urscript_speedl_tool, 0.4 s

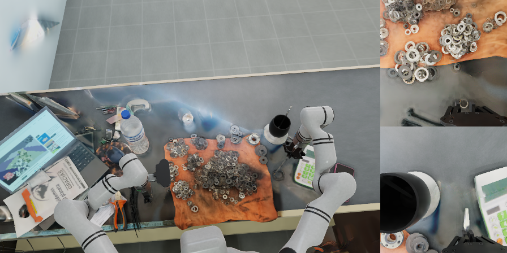R 385 1080 439, 1 100 0, 73 0 -68, 6. L -191 1112 286, 0 100 1, 12 1 -99, 23. Camera 1128, -2 88 47, 100 2 0

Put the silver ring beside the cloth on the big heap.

speedl(in_tool([0.000, 0.000, 0.000, 0.00, 0.00, 0.00]), a=5) # right
rq_move(255) # right
speedl(in_tool([0.001, 0.001, 0.019, 0.00, 0.00, 0.00]), a=5) # left
rq_move(156) # left
